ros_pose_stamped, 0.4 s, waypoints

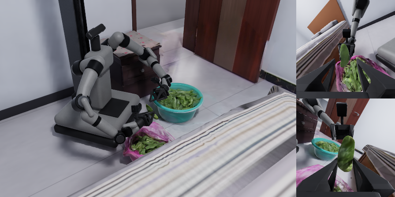R 409 -158 345, 35 93 11, 81 -35 47, 39. L 403 -85 391, -23 -96 -14, -84 27 -47, 59. Camera 827 -1398 1346, -27 78 -56, 94 33 0
right_pose: {position: {x: 0.4088, y: -0.1584, z: 0.3453}, orientation: {x: -0.441, y: -0.503, z: -0.695, w: 0.264}}
right_gripper: {position: 0.0394}
left_pose: {position: {x: 0.4029, y: -0.0852, z: 0.3909}, orientation: {x: 0.308, y: -0.691, z: 0.518, w: 0.399}}
left_gripper: {position: 0.0589}

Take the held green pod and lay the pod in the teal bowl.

right_pose: {position: {x: 0.4095, y: -0.1583, z: 0.3465}, orientation: {x: -0.440, y: -0.504, z: -0.695, w: 0.264}}
right_gripper: {position: 0.0364}
left_pose: {position: {x: 0.3996, y: -0.1539, z: 0.3770}, orientation: {x: 0.355, y: -0.693, z: 0.491, w: 0.391}}
left_gripper: {position: 0.0642}
